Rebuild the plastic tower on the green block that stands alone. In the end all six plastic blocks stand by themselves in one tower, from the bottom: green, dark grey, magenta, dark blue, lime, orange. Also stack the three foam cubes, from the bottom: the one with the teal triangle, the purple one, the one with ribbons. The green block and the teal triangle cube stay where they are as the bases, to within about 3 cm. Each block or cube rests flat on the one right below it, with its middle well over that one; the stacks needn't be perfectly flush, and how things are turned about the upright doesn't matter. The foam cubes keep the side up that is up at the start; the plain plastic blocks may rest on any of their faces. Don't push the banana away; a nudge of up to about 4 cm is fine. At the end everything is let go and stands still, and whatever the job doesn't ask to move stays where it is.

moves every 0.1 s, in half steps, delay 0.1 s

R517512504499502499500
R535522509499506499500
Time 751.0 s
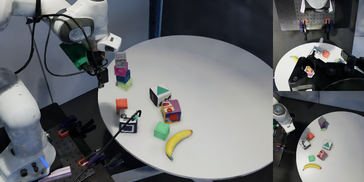C545 R459689451492600500446495584088e372589382

R561536515497510497500
R580546518497514497500
R573538513496512498500
R581540513496512498500
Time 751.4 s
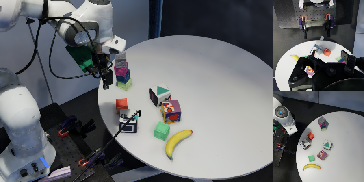C545 R464694453493600501448495586088e377586387

R588540515496514498500
R598542517495514497500
R601546517495516497500
R605548519495516497500
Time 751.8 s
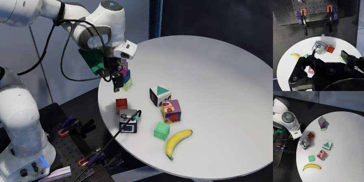C545 R475700456494600501454496588088e388582395

R605550519495516497500
R584540514495512497500
R584540514495512497500
R586542515496512496500
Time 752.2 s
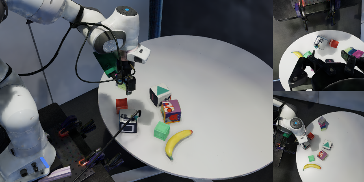C545 R486706459495600500460498591088e402580405

R595544517496514496500
R580536512496512496500
R583540512497512497500
R587542514497512497500
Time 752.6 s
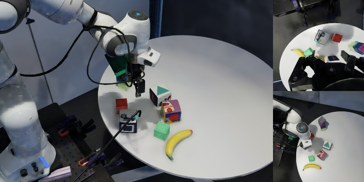C545 R496712461496600500465499594088e413581411

R594546516497514497500
R579538513497512497500
R581542516497512497500
R585544518499514496500
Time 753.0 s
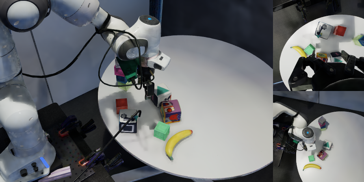C545 R506718463496600500470499595088e423584417

R592548520499514496500
R577540515500512497500
R580544515500512497500
R583546518500514497500
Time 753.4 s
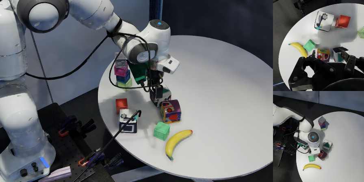C545 R516724466498600499475500597088e433589422

R591550521500516497500
R575540519500514497500
R573544519501512499500
R567544518503512497500
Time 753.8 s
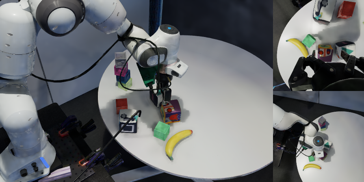C545 R526731468498600499480501598088e441594427

R564540518503512497500
R557536516503512497500
R546528513503510497500
R536524511503508497500
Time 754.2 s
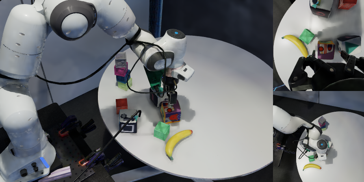C545 R533736469499600499484501599088e448600430

R529522509501506499500
R525520507501506499500
R522518507
R521516506
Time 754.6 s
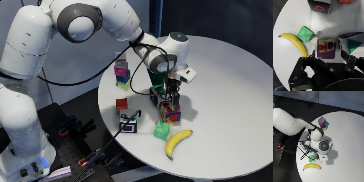C545 R536740470499600499485501599088e451603432

R520516504
R520516504
R518512503
R515506502
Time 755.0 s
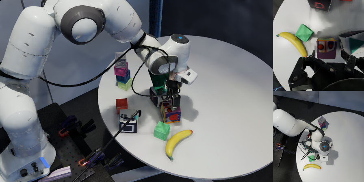C545 R537743471499600498485502599088e452605433

R513502502
R513498502
R510498502
R510498502
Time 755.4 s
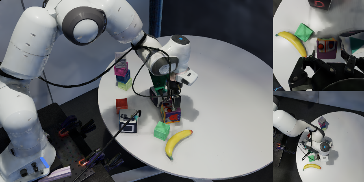C545 R538743471499600498486501599088e453606433

R508500501
R506500500
hold
hold
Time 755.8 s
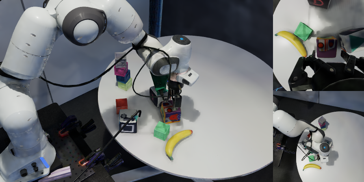C545 R539743471500600499487501599088e453606433

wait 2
R499510501
R500520500
R499536501
R499546501
R499550501
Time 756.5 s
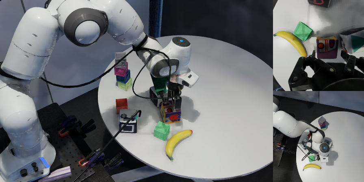C545 R539746471500600499487501599088e455607433

R500550503
R501542504
R502534506
R502520506
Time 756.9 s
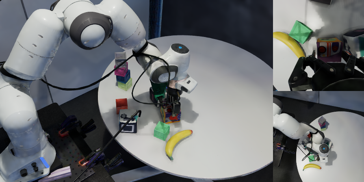C545 R539753470500600499488501599088e457611435

R501510507
R500502506
R500498506
R498498504
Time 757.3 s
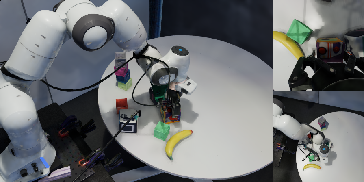C545 R539755471500600499488501599088e458613436

hold
R497500500501498501460
R499500499501498501460
R497498497500498500460
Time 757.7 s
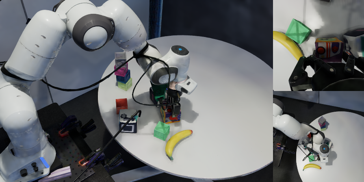C545 R539755471500600500488500599081e458613436

R497496497500498500460
R497494497500498500460
R497490497500498500460
R489476494500498500460
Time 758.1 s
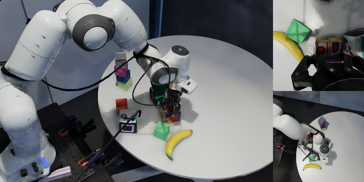C545 R539755471500600500487500599070e458613435

R479464489
R472436487500494500490
R468410485500490500490
R463378485499484501490
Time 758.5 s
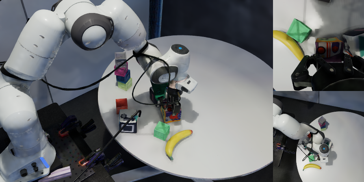C545 R540752471501600500486500599070e457610434

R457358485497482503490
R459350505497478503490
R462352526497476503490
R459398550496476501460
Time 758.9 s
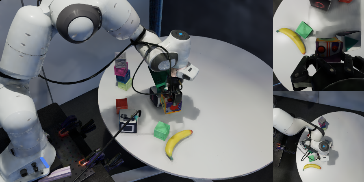C545 R538734473501600502478498598070e450602431

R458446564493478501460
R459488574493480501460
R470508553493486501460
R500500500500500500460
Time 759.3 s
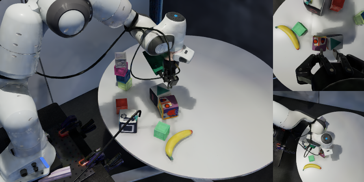C545 R532724484500600503468497595037e444597430

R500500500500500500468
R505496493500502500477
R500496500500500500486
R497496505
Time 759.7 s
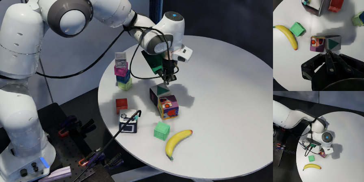C545 R532725485500600503468497595002e444598431

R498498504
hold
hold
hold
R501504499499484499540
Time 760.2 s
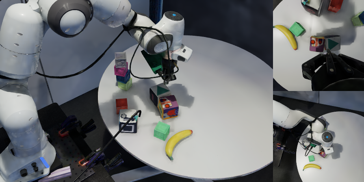C545 R531725486500600504467496594000e444598431

R502510496499468499540
R505516493497454500540
R508522491496448498540
R511526485496446498540
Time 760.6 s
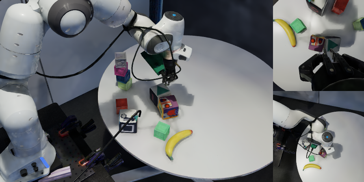C545 R531725486499600504453496588025e445598431

R515528484495444497540
R518528484495444497540
R519526486496444496540
R519526488496442496533
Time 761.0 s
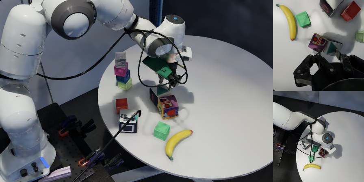C545 R532728484498600503431497573059e447599430

R519526488496442496525
R519526488496442496516
R519526488498442494507
R519526488498442494500
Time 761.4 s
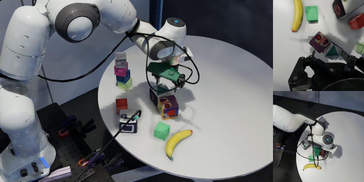C545 R533731483498600502414498550088e449601430

R518526487499444496500
R518526487497444497500
R518526487497444497500
R518526490497442497500
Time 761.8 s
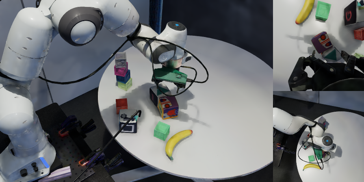C545 R534734482498600501403498524088e451602429

R518526490499442496500
R517528493499442496500
R518528490499442496500
R516530491499458496500
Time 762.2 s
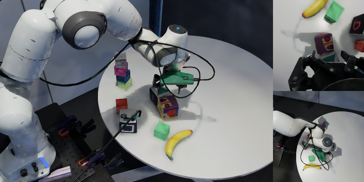C545 R535737480498600501400498496088e454604428

R516530494499474496500
R514528495497484497500
R514526495497490497500
R514526495499492496500
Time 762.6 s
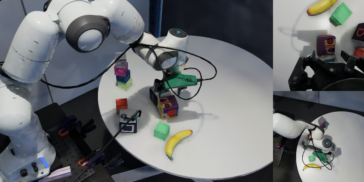C545 R535741480498600501402498483088e456606427

R514524495499494496500
R513522494499494496500
R513516494499494496500
R512512495
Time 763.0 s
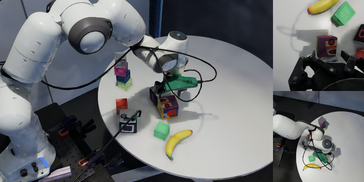C545 R536744479498600501402499481088e457607427

R512508495
R510506496
R510506496
R510506496
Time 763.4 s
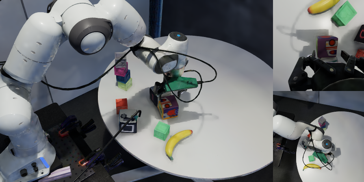C545 R536744479499600501402499480088e458608427

R509506498
R506504498
hold
hold
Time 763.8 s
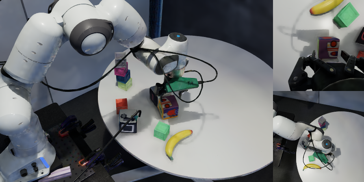C545 R537745479500600500402500478088e458608427

hold
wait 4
R496508501
R492518499499504501500
R492532499
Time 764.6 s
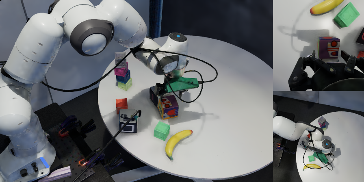C545 R537745479500600500402500479088e459609427

R493542501
R496546501
R499546501
R501540501
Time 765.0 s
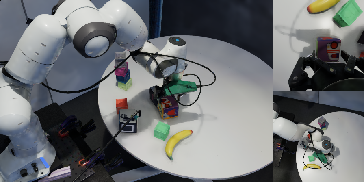C545 R536750479499600500402499480088e460611428

R504532499
R507520499
R507510499
R506504498
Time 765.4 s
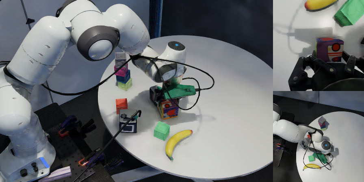C545 R536755479499600501402499480088e462613428

R506502498
R503502497
hold
R500502500499500499460
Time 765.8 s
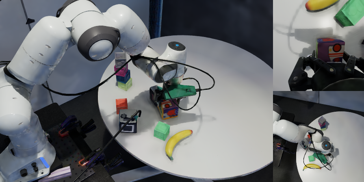C545 R536755479499600501402499480088e462614429

R500502500500500500460
R500498500500500500460
R500496500500500500460
R499494499500500500460
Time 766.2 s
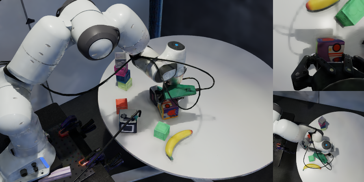C545 R537755479500600500402500480070e462614429

R499492499500500500460
R491480487500500500460
R483468475
R472444471500496500490
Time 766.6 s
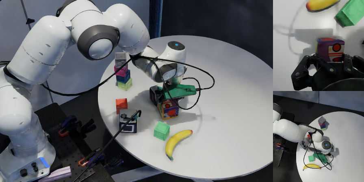C545 R537755479500600500402500480070e462613429

R458420468501492501490
R456390483501486501490
R455366497500480503490
R457364536501476504490
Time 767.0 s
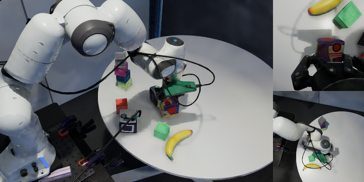C545 R536747478502600500403502478070e458608428

R457370570500474506490
R455414579501476507490
R459456574501480507490
R464488559501484507490
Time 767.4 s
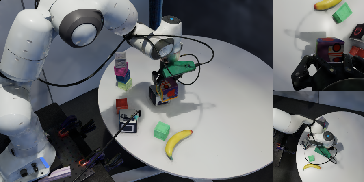C545 R533730488503600500405503468070e451601427

R471504542499488508490
R481508527499490508490
R488512519498492507490
R491516514500494506490
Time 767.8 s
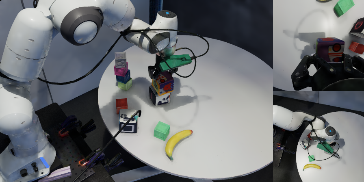C545 R529730495502600500407502463070e450602430

R491516511500494506490
R492516509500496506490
R494516508
R495514510
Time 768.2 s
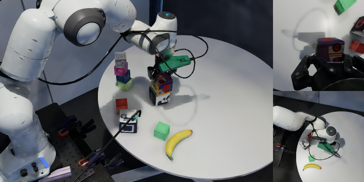C545 R528733497501600500407501463070e452603431

R495514510
R497508508
R498504507
R498500504
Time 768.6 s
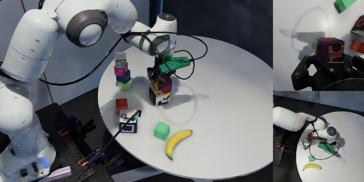C545 R527735498500600500407500462070e453605432

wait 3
R498502504
R498508507
R498510507500498500519
R498508507500498500519
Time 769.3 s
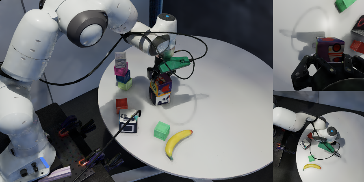C545 R528736498500600500408500462070e453605432

R498504504500498500519
R500498503500500500513
R499478501
R496458498
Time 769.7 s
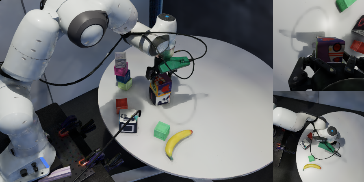C545 R527736499500600500408500461088e453605432

R489432494
R481408488
R460408464500504503500
R440418444501510504500
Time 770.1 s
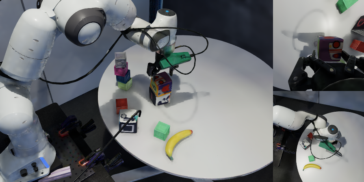C545 R529729500502600500408502461088e451603431

R428438433500512506500
R414460418500516506500
R408474414500518506500
R405482411501520504500
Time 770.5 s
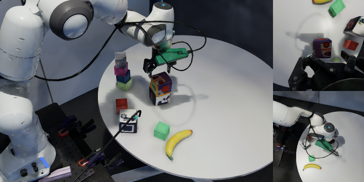C545 R523721493502600499406501465088e443596427

R405488411503520503500
R406492409504520502500
R408494411503520500500
R409502412503520500500
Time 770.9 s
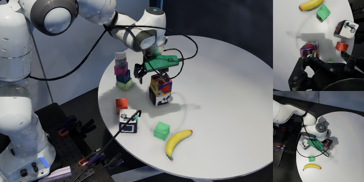C545 R513721482499600499404499473088e435590423

R413510414503522497500
R416518417503522497500
R420530419503522497500
R424538420503522500500
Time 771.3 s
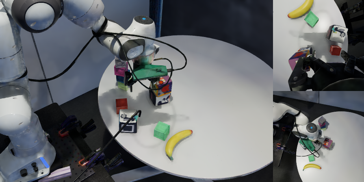C545 R502724472499600499402499481088e427586419

R429544426503522500500
R442548437501520499500
R455548449503518497500
R466542461503516497500
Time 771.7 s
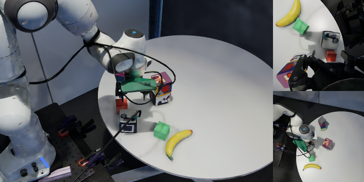C545 R494732463499600499401499489088e425585418

R474538467501514499500
R483530475501510499500
R490528480501506499500
R494526484
